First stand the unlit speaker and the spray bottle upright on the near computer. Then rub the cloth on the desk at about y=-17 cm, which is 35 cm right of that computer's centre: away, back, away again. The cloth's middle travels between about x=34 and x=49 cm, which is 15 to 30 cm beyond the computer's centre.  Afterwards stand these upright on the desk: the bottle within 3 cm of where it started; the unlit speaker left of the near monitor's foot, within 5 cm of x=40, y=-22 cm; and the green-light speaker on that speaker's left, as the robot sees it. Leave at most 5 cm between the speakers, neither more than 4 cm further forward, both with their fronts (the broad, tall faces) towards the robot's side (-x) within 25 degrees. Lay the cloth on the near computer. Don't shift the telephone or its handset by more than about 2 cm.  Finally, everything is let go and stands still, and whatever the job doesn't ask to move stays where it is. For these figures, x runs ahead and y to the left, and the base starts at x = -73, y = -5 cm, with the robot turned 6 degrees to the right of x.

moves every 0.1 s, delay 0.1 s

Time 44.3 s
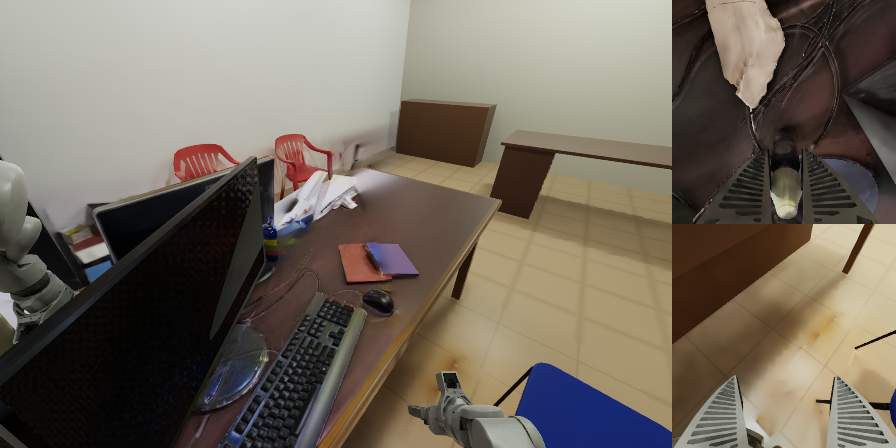C530 R568716351503585552600497499119e554612231 L344657365493597523404500472041e415534312 E500530

L500497500
hold
hold
hold
hold
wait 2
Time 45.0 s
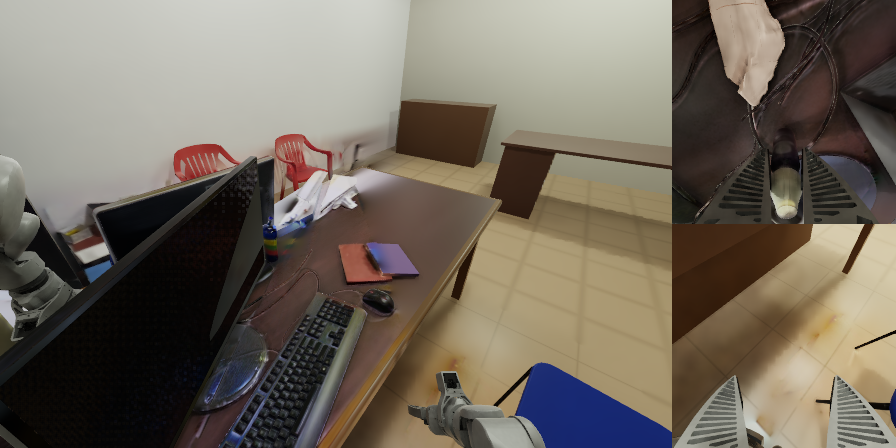C530 R568716351503585552600497499119e554612231 L344655366493597524404500472041e415533313 E500530

hold
L501497498e501497500
L502487491498502500500e504488502
L503473484496503500500e507475503
L502457475495502500500e510462502
L500443466495500500500e514452500
L499431458495499500500e517445497
